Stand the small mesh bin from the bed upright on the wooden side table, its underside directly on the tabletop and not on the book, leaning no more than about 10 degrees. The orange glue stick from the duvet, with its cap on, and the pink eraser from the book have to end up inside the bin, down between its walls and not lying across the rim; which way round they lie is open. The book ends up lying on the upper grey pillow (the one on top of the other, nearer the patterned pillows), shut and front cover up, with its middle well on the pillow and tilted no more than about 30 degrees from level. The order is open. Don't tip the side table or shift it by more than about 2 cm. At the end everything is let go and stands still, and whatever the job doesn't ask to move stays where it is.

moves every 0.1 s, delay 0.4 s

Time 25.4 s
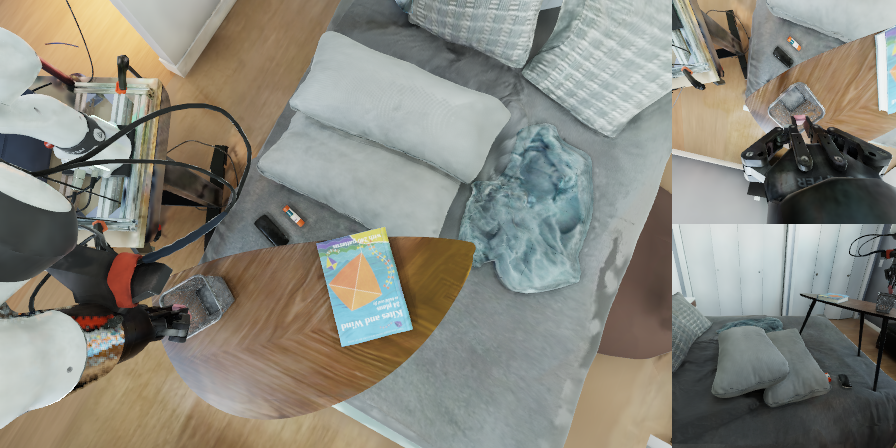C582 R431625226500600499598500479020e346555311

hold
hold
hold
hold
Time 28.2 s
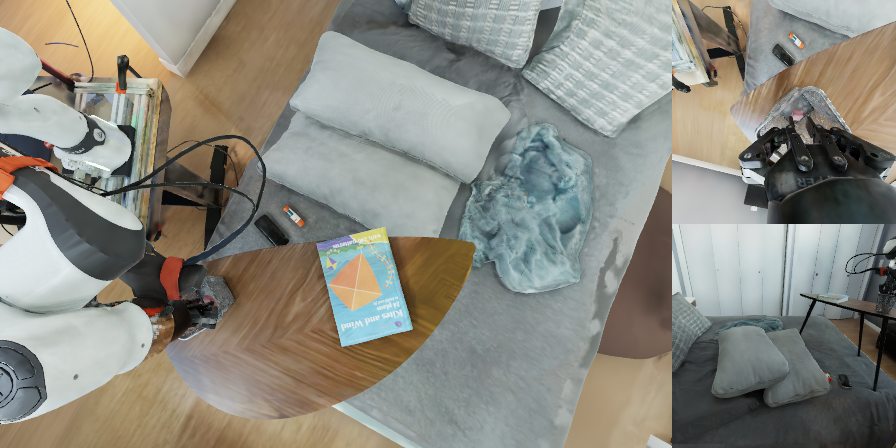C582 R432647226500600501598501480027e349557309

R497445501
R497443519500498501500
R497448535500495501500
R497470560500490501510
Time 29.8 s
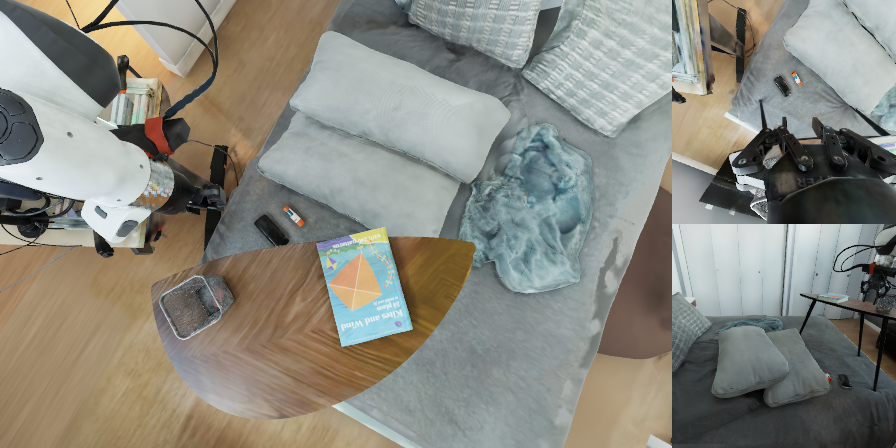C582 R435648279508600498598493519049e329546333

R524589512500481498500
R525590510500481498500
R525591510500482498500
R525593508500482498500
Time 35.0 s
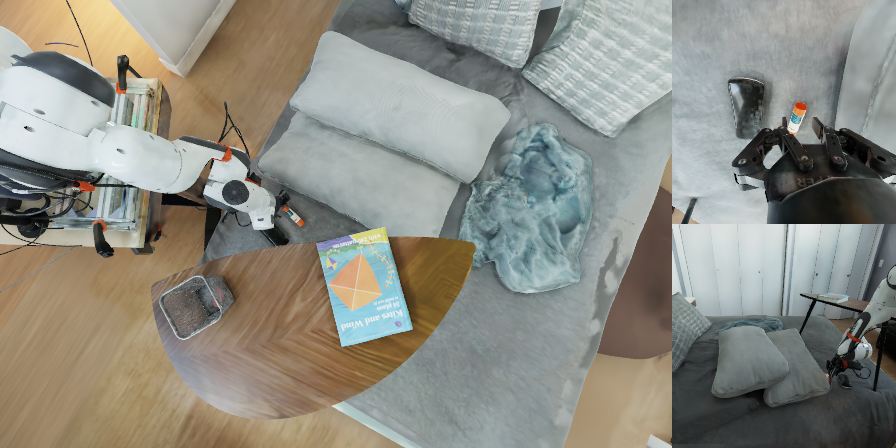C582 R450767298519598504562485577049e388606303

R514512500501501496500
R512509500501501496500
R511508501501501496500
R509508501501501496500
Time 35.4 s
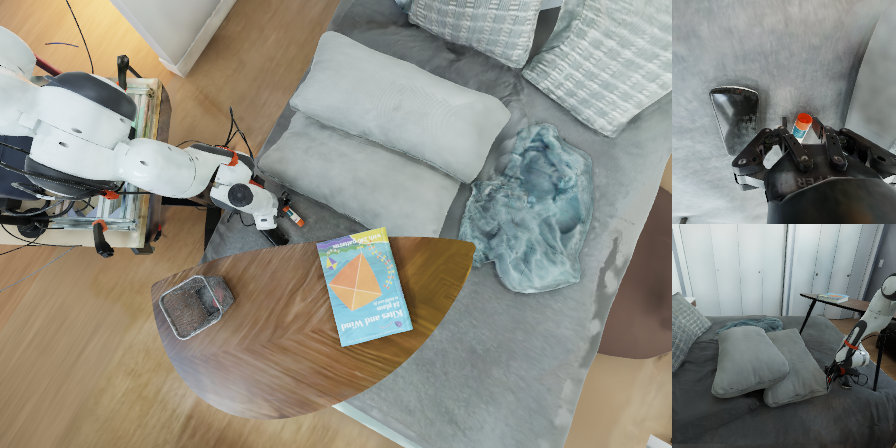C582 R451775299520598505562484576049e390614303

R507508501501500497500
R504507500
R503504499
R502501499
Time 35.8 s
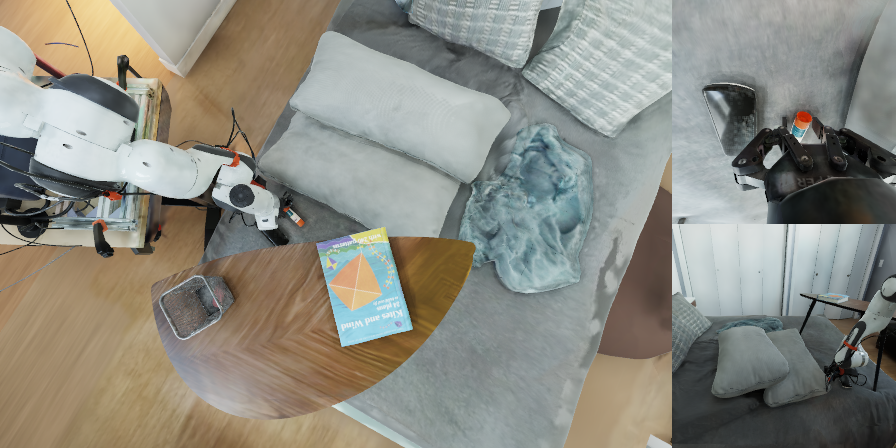C582 R452775299521598505562483576049e390615303

hold
R499500502
R499500502
R499500502
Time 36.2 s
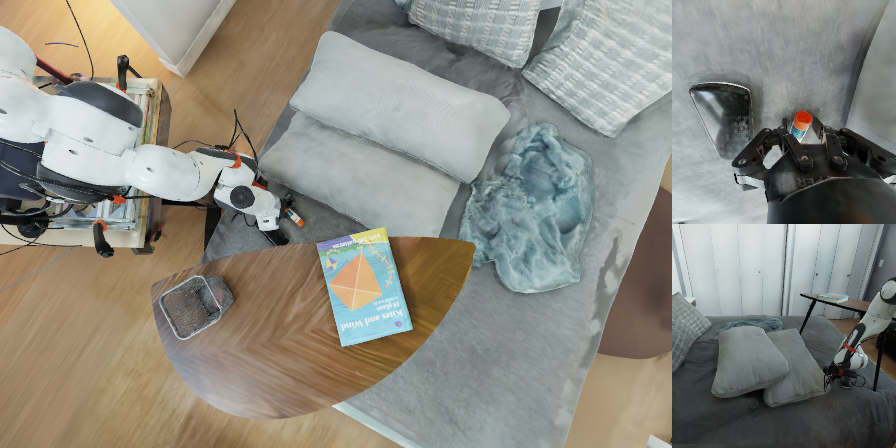C582 R454777299523597505563481575049e390618301

R499500502500500500460
R499500502500500500460
R498500503500500500460
R499501507501500501465
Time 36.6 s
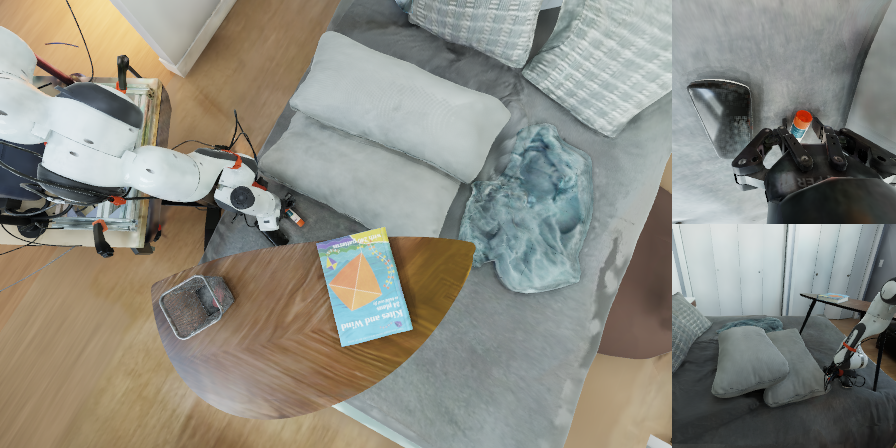C582 R454777299523597505562481576049e390618301

R496503508501500502473
R496503508501500502473
R496503508501500502473
R496503508
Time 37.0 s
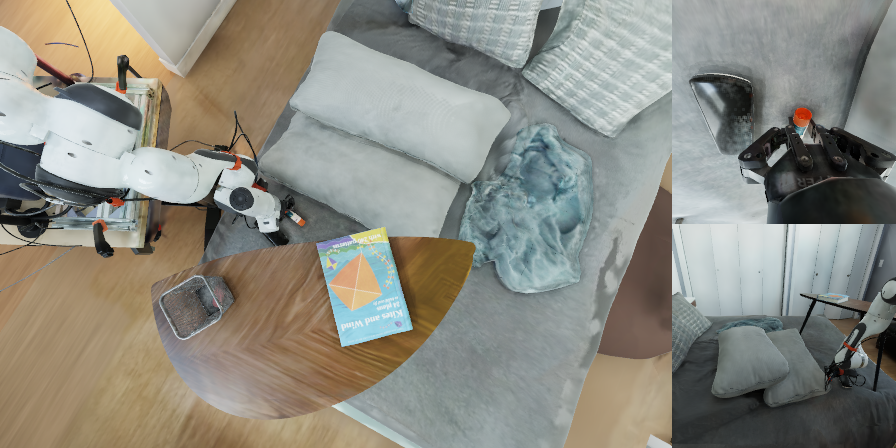C582 R455776297524597505562481576028e389618301

R496503508
R496503508
R496503508
R494494508
R492485507
R487466505500499502490
R483447503500497503490
R479426497499494506490
R475412490498491508490
R470402487497486512490
R467397486497482515490
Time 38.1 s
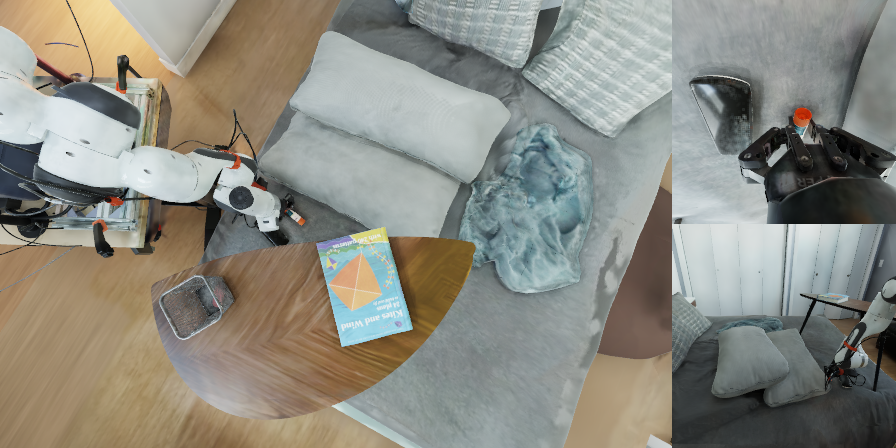C582 R454773299524597506561480577028e388613301

R465395486496480516490
R464395486496479516490
R464397487495479516490
R464399488495479516490
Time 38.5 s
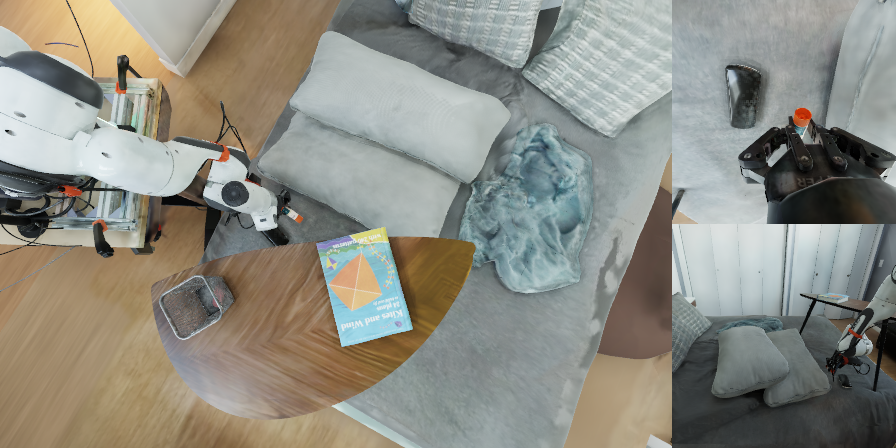C582 R453755297519598506554485583028e384598302

R465401488495479516490
R466402488495480515490
R467403487495480515490
R470403486495480515490
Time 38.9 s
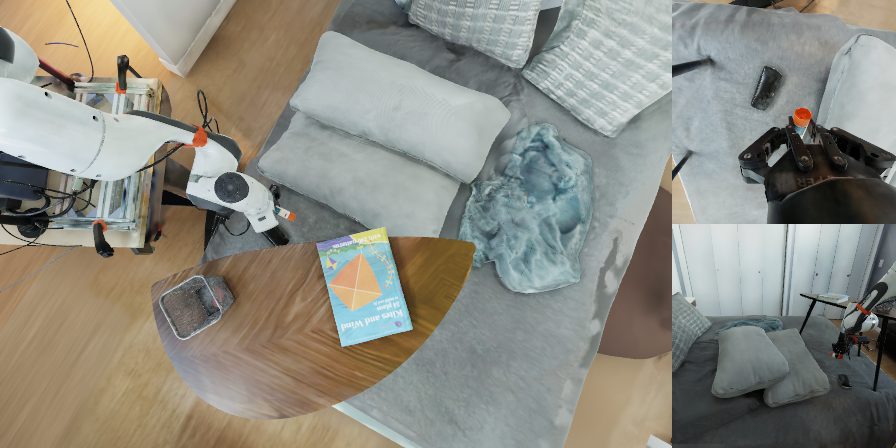C582 R448728292504600505535494593028e372576306

R472403485495479514490
R475404485495479514490
R475405485495480514490
R476406486495480514490
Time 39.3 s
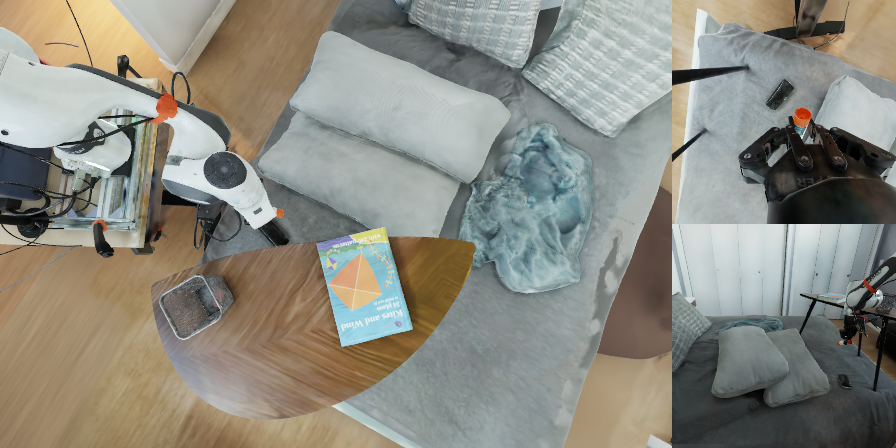C582 R441698288487599498510503599028e359561314

R477406486495480514490
R478406487496480514490
R479406486496479514490
R480407485496479514490
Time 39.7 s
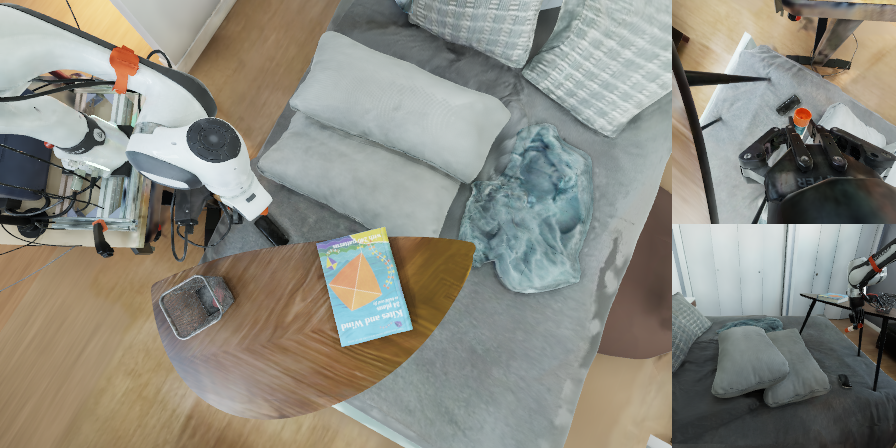C582 R436675283477597490490507599028e351555321

R482410477496478514490
R484414469496477515490
R487424455496476515490
R490433445496476516490
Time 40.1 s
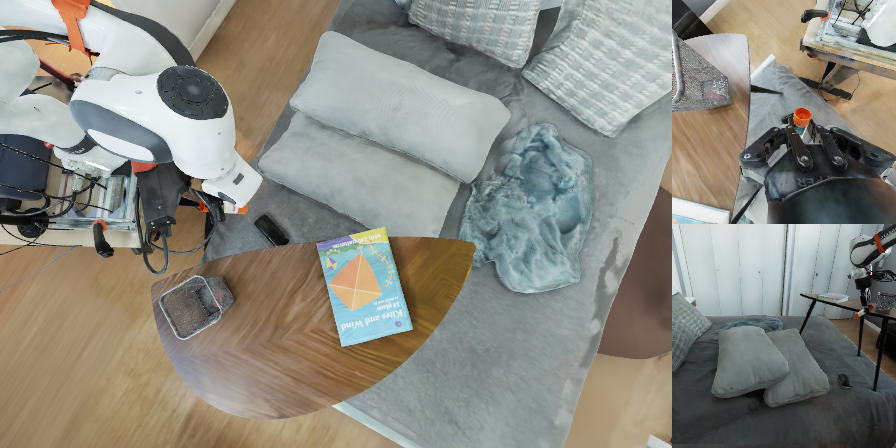C582 R431649277467592479467509594028e345551326

R493449439497478515490
R495463437497481514490
R498477448499487511490
R500486460500491508490
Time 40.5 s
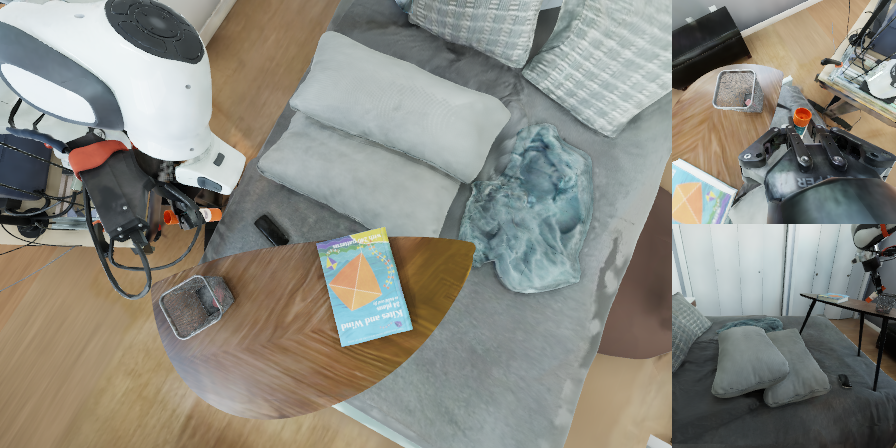C582 R427622263461584463439507579027e343550327

R502491478500495504490
R503493490
R502493498
R502492501
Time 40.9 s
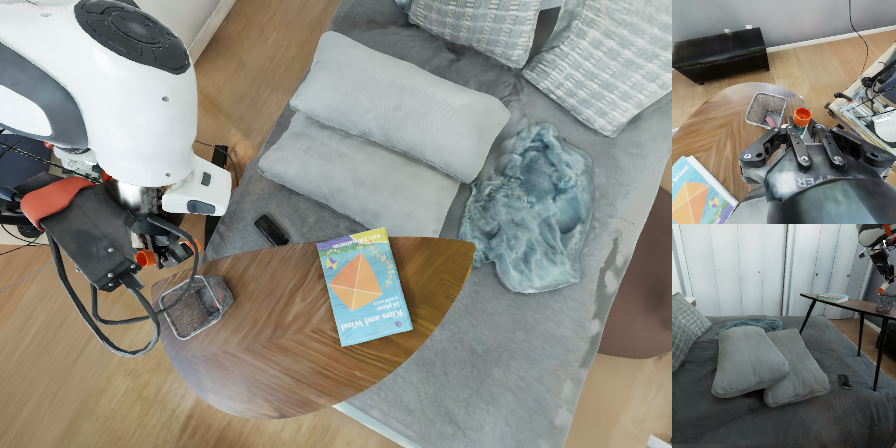C582 R425614246458577453426501567027e345551325

R501492501
R501492501
R500493501
R499495502
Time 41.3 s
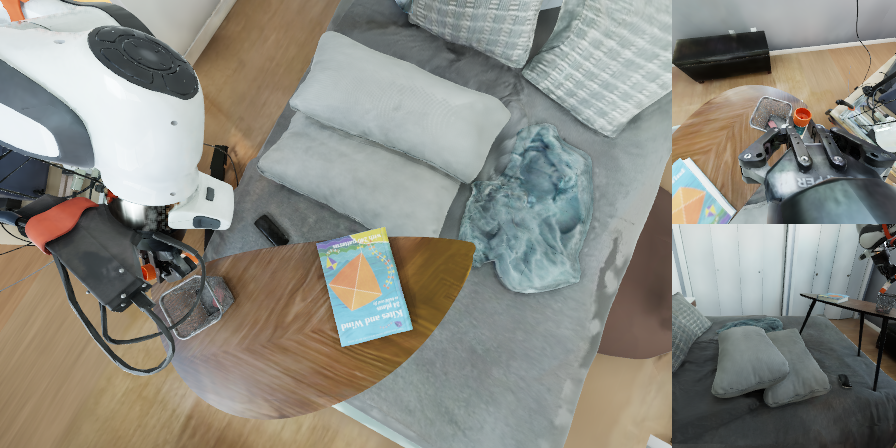C582 R426614243457577452424499565027e347552323

R498497502
R497499502
R497499502
R497500502
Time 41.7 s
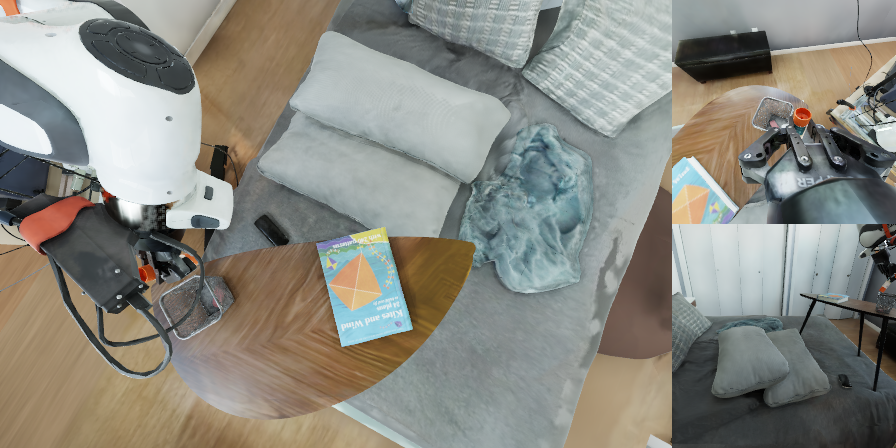C582 R427612243458577451424500565027e347552323

R497500503
R497500503
R498500502
R499501502
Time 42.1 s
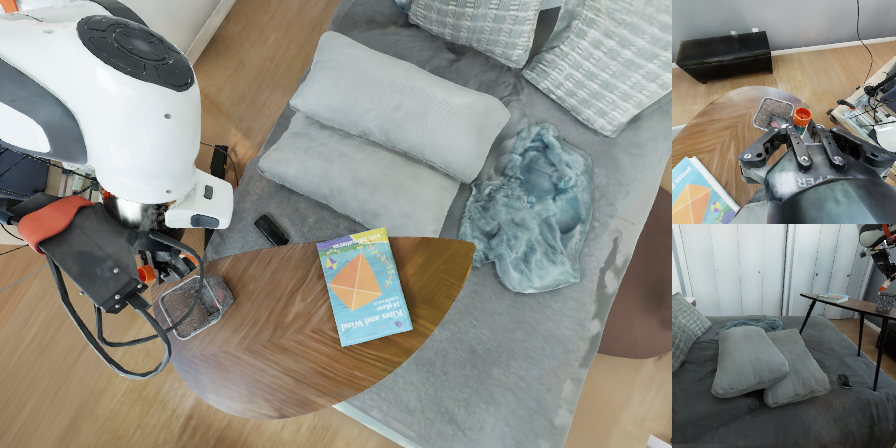C582 R427612243458577451424500565027e347552323

R499502502
R499502502
R499502501
R499502501
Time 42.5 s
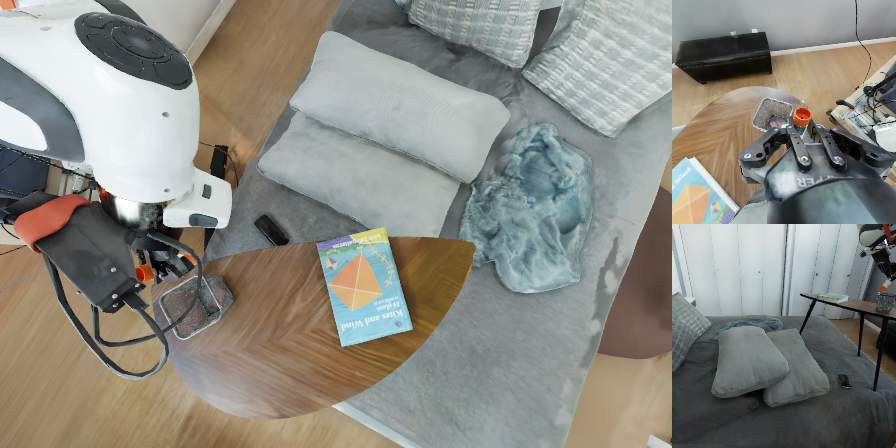C582 R426612243458577451424500565027e347552323

hold
hold
hold
hold
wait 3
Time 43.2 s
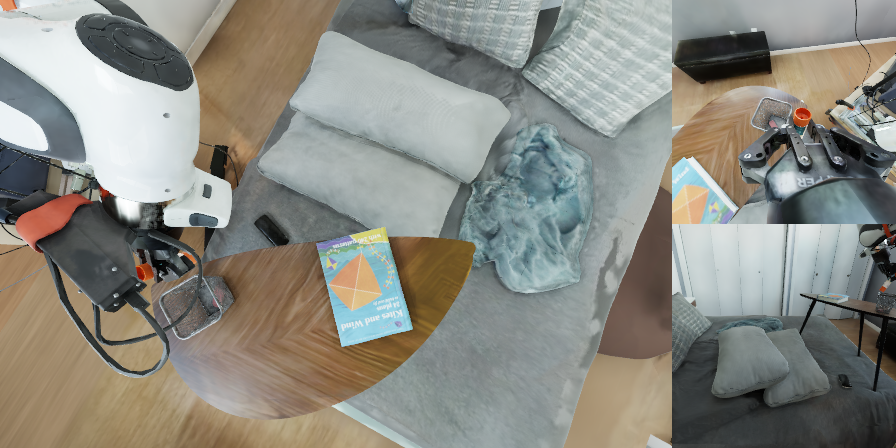C582 R426612243458577452425499566027e346552323

hold
R500501490502500499490
R499502481503500498490
R498504461505500495490
R500506445507500493490
R502513436508500492490
R505522435508500492490
R512539453506499494490
R517552473504499497490
R520557489
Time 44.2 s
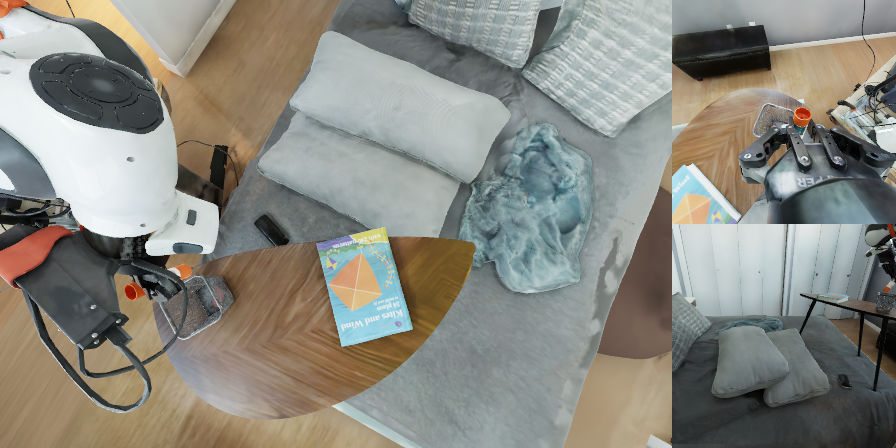C582 R422613232461581457425499566027e346553320

R520558498
R516549501
R513540501
R510525500498501498490
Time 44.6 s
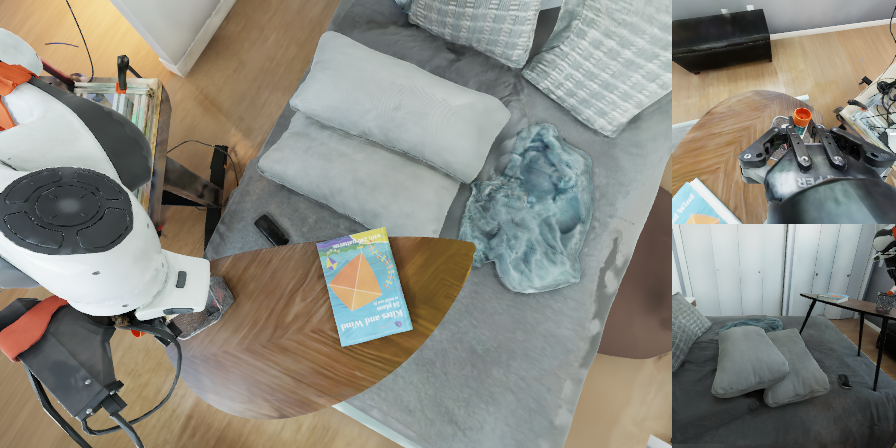C582 R422625221464585461424498565027e348555314

R508513498497501498490
R507506497497501498490
R507503497497501499490
R506503497497501499514
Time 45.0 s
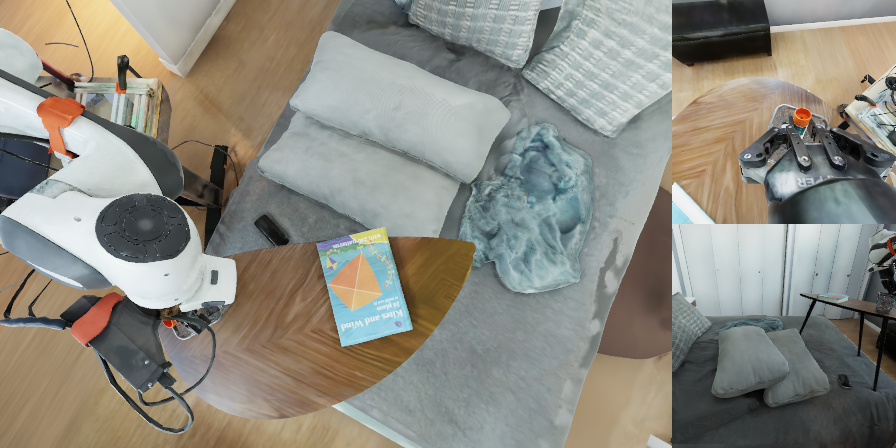C582 R425638222464586463424496565027e351557312

R506502497497501499511
R506503497497500499511
R504503497
R501494497
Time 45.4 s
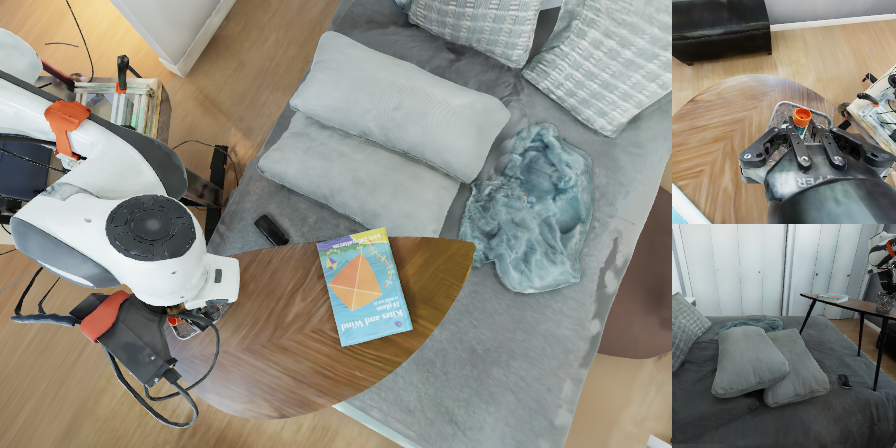C582 R425638222465586463424497565027e351557312

R499485498
R502466503498500498500
R505449508497500497500
R521452528492501490509
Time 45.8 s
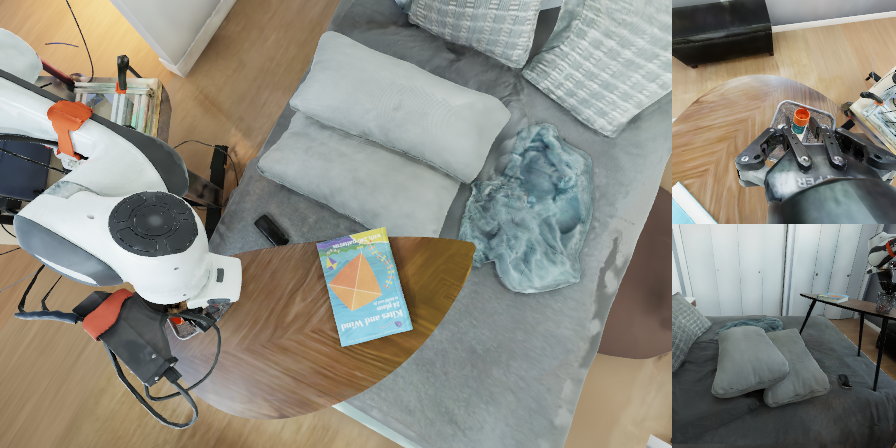C582 R426639222466585461424500565038e351557312

R535463548487501485509
R548481561483501481512
R553495566481501479505
R555507561481501478506
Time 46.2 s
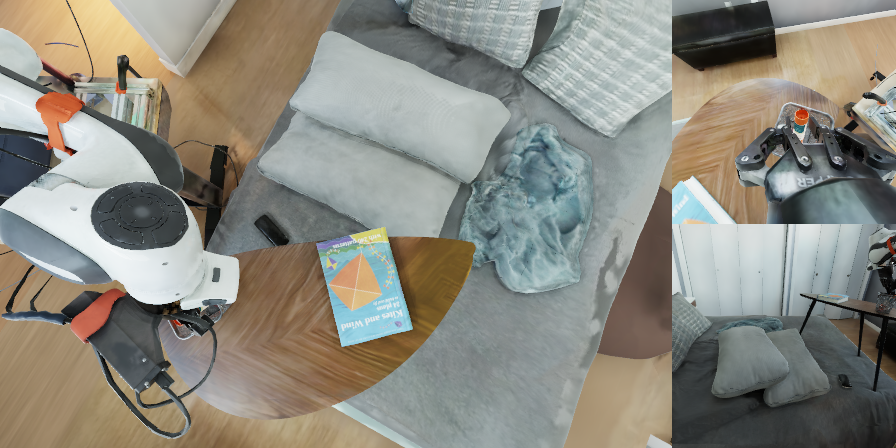C582 R429630222470585457424506565040e350556315

R556514553481501477500
R558520543481501477500
R560523537481502477500
R564526533481502477500
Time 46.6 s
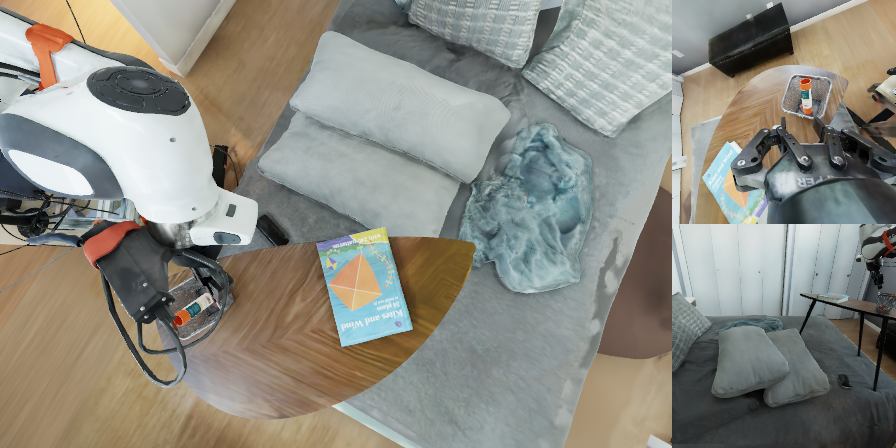C582 R448626241488580442429534562053e348553322

R569529532481502476500
R573530531481502476500
R576528530481502476500
R578526528481503476500
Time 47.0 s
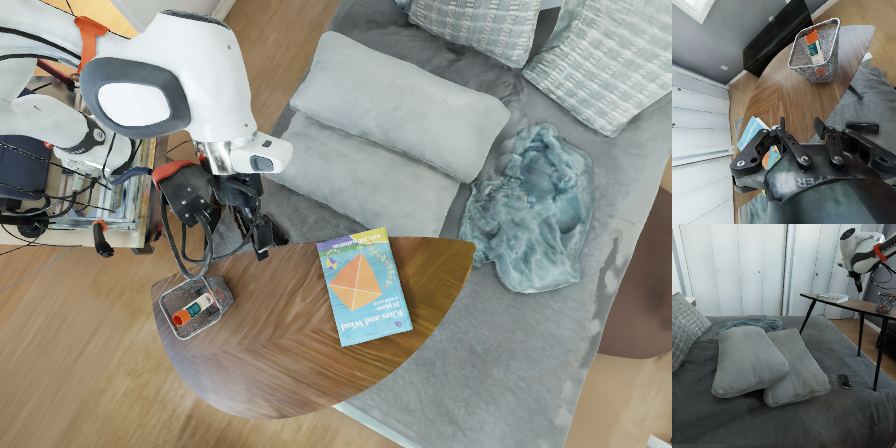C582 R465631253504569428439559553055e351553326

R578524525480504476500
R580523523479505476500
R581523522479505476500
R578523508479505476500
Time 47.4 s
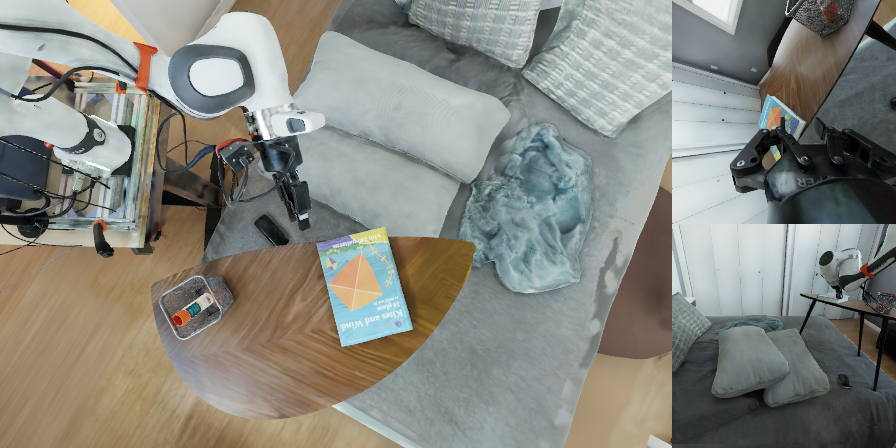C582 R485640266520551416457581539055e363560327

R575523495480505477500
R559517482483505482500
R545511475486505486500
R528501478491505491500
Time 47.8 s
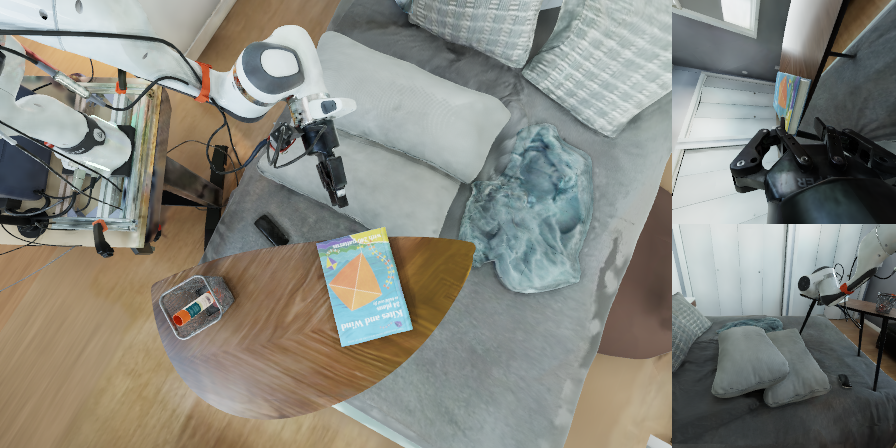C582 R509650278531526408482596521055e382579331

R516493484494505494500
R508488491496504496500
R503487494496504498500
R501489495496504499500
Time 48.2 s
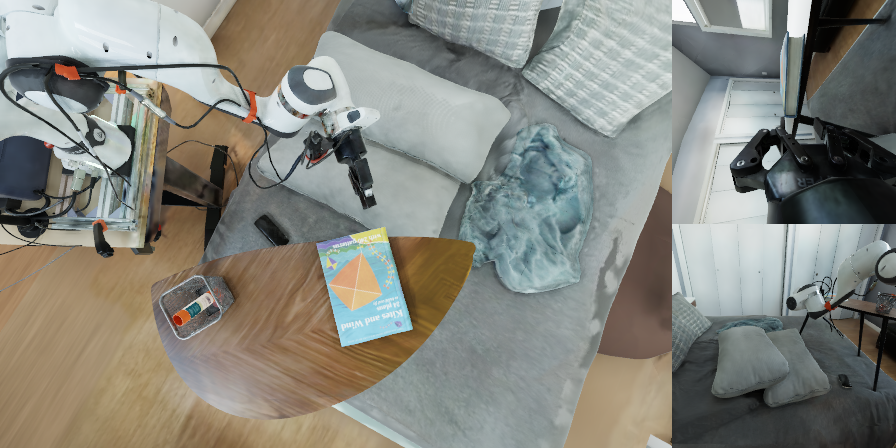C582 R523658275532510406497600509055e394597335

R499491495497504499500
R499495495497503500500
R499498497
R499500498
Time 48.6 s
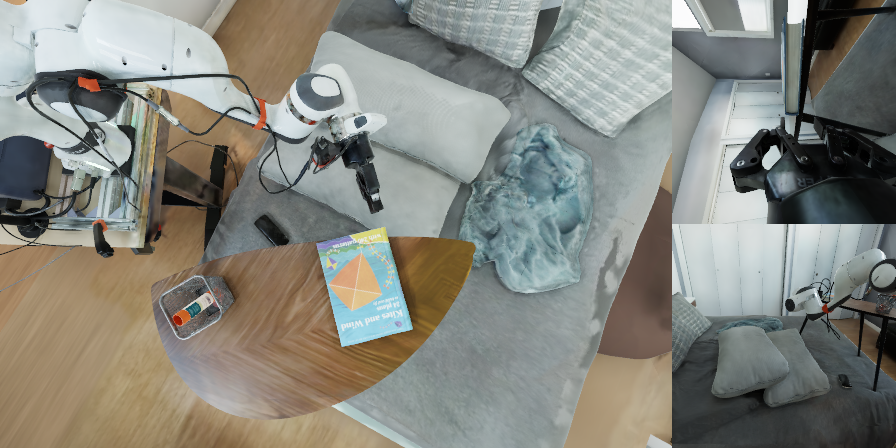C582 R526657274532508405500600508055e396603335

hold
hold
hold
hold
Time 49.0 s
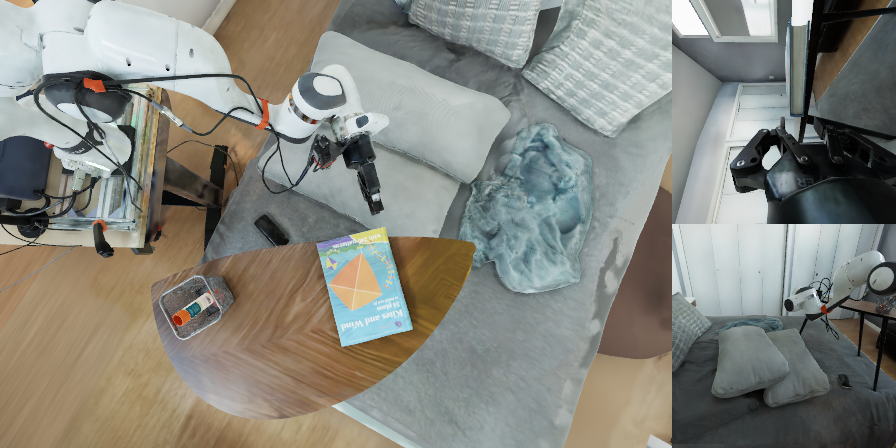C582 R526655273529505404502600505055e396605335

hold
hold
hold
R501500493
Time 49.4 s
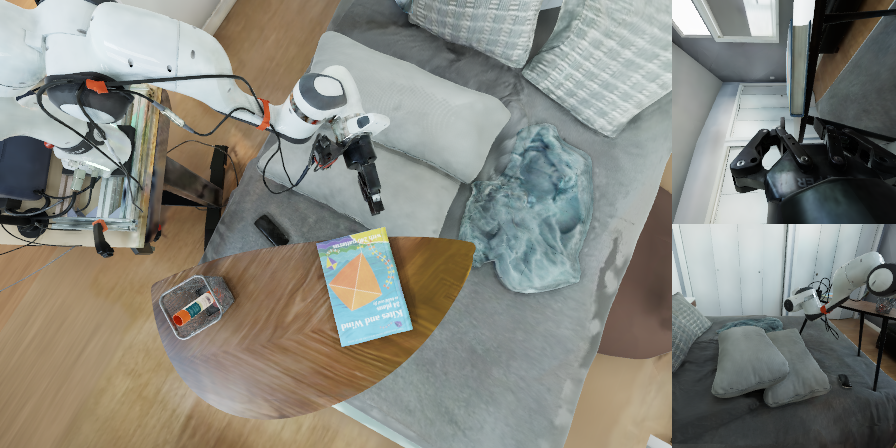C582 R526655273529504404501600504055e397606335

R503500486
R505500477
R508502471
R511505470
R512507472503498501500
R511507481503498501500
R509506489503498500500
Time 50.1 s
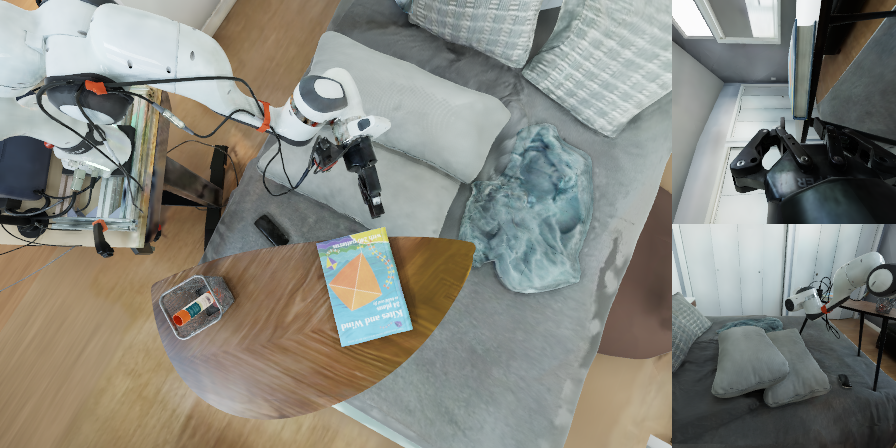C582 R526653269528503404501600503055e397607334

R508505495
R507505498
R506505499
R506505499
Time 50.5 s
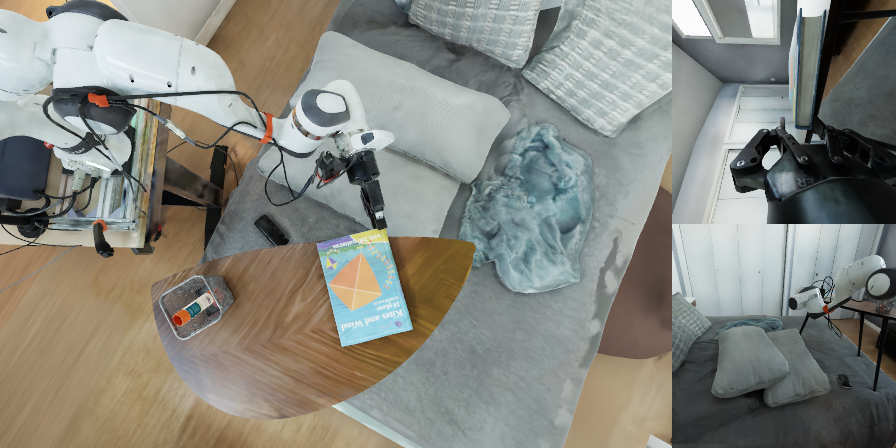C582 R527654262527504404500600504055e397609331

R504505498
R502504497
R501503497
R500501498
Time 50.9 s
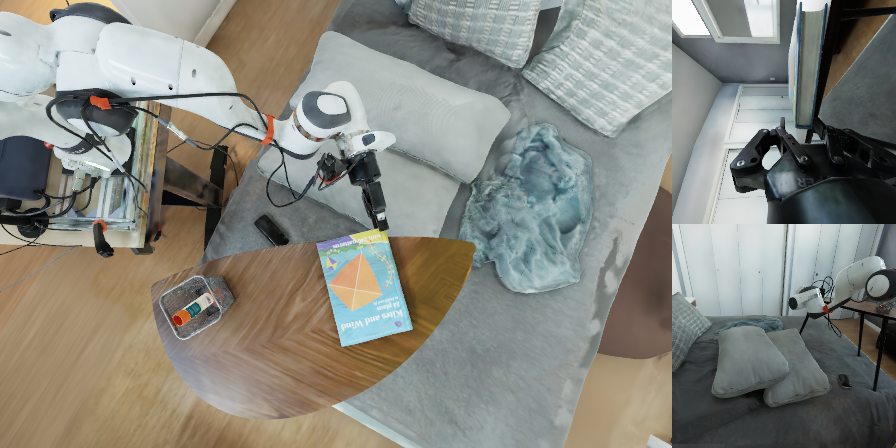C582 R528654263528504404500600504055e397610331

hold
hold
hold
hold
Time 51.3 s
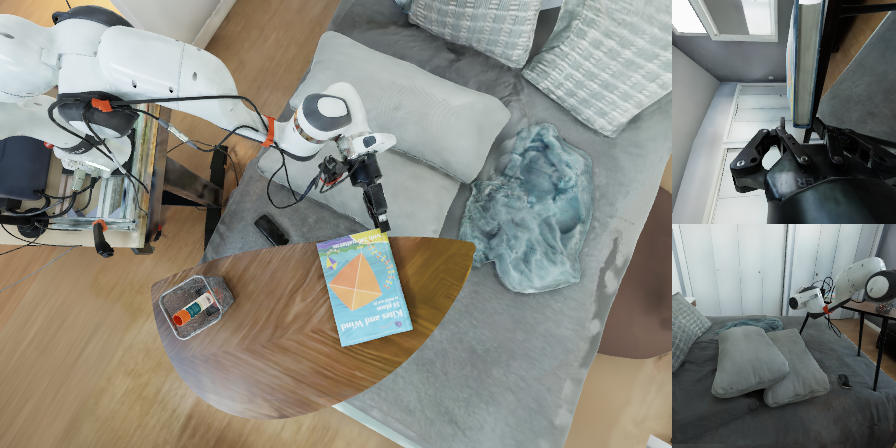C582 R529655262529505404500600506055e398611331

hold
hold
hold
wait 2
R499500500499500500460
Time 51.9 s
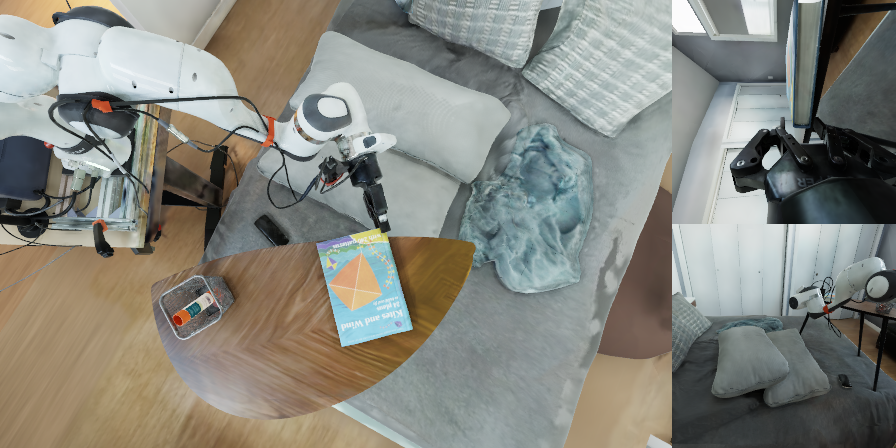C582 R529655262529506405500600506055e398611331

R499500500499500500460
R499500500499500500460
R499500500499500500460
R499499500499500500470
R499498500499500500470
R499498500499500500470
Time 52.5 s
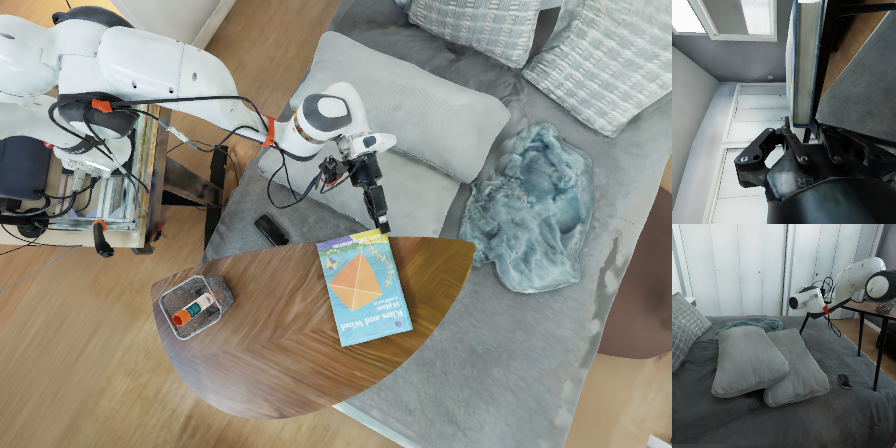C582 R529655262529506405500600506036e398611331

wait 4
R499492501
R499485502
R498473508
R497460514
R495456534499497500490
R492457552499495500490
R489465569499492501490
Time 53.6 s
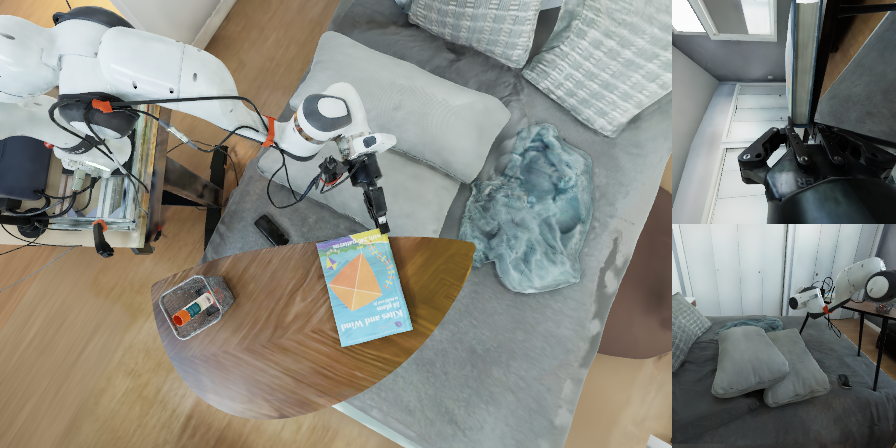C582 R529655262529506405500600506030e397610331

R485471578498491501490
R482477580498491500490
R480480577497491500490
R480483574497491499490
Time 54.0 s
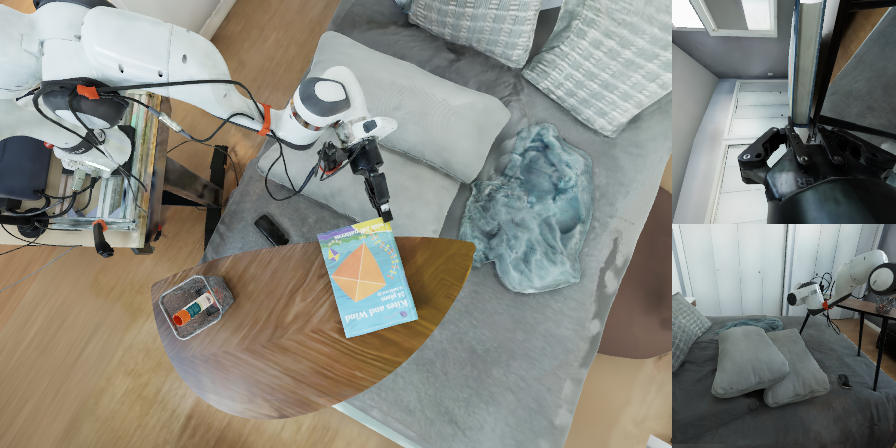C582 R530648273534507406500600507030e395602335

R481484572496491499490
R483488571496491498490
R484490571496490498490
R486495571496490498490
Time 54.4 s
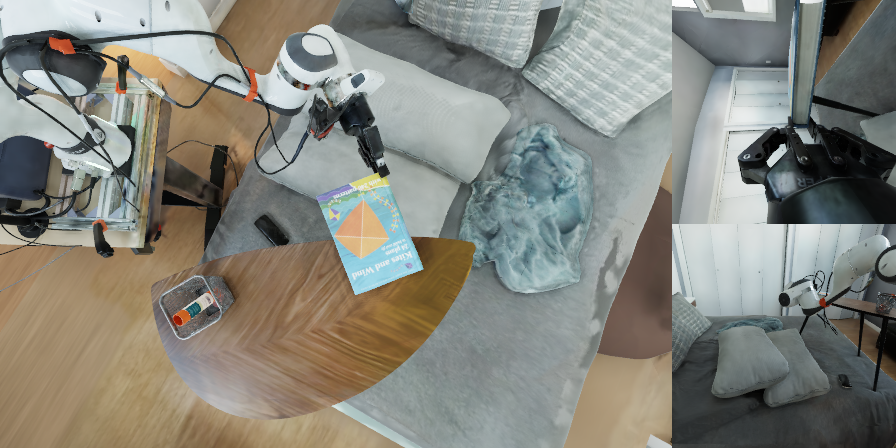C582 R528647296542509410498600508030e392593342

R487500571497490497490
R488507572497490497490
R488512572498489497490
R489512571497489497490
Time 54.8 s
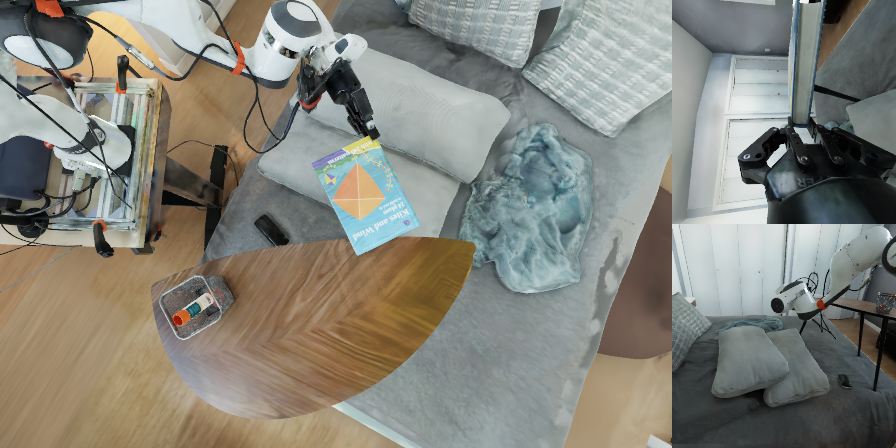C582 R523650321552508415496600507030e388587350

R491510569496490497490
R494509567496491496490
R495510568496491496490
R496510568496491495490
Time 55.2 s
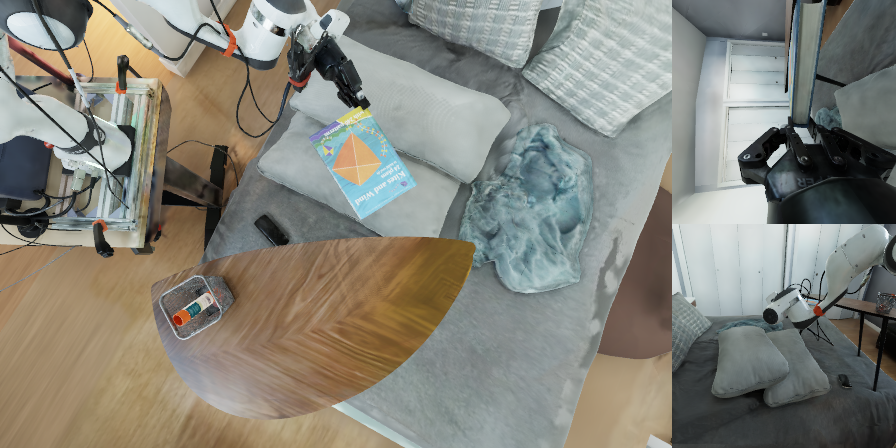C582 R519658343561510421494600508030e386587357

R497511569496491495490
R498511569496491495490
R500511570496491495490
R501512570496491495490
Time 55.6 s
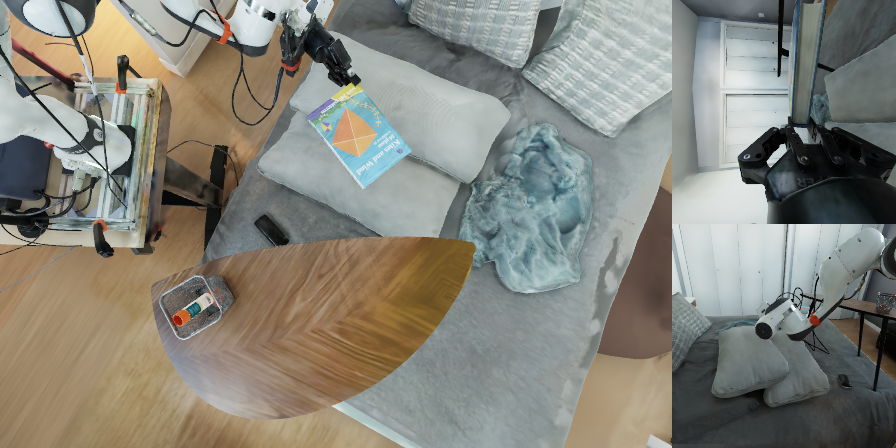C582 R515666365569510428493599507030e385589365

R502513571497491494490
R502517569497491494490
R502522567497491494490
R502526561497492494490
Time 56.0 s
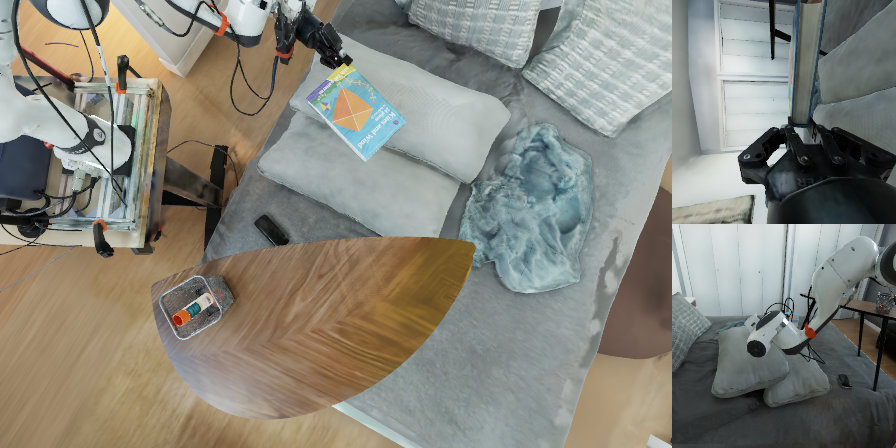C582 R511675386576510436491599505030e385595372

R502530556497492494490
R504528546498494494490
R505524538498494494490
R507515528498496494490
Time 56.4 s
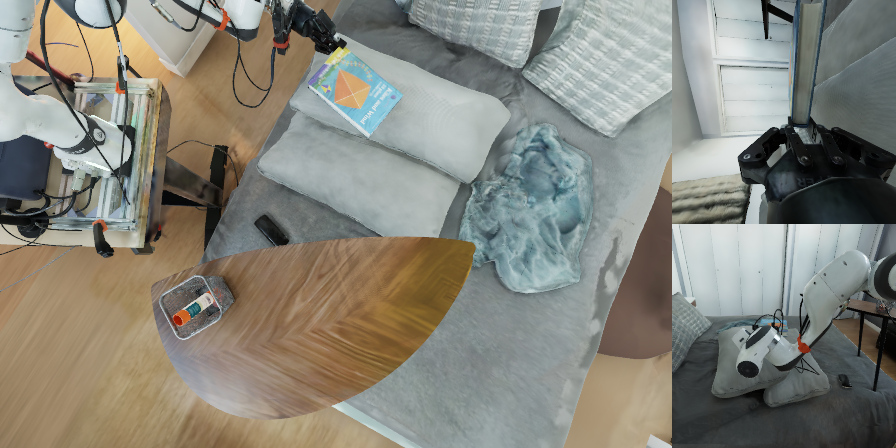C582 R508685406583510445491599504030e384603380

R509507521498497494490
R511497514499498494490
R511490510499499494490
R511485507499499495490
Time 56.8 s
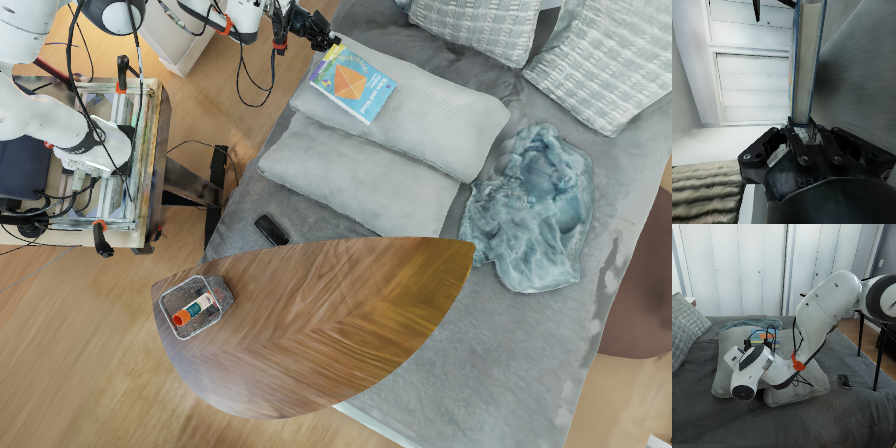C582 R505698418586510450491600503030e384613385

R510484507498499495490
R509484506498499495490
R509486506498499495490
R507488505498500496490
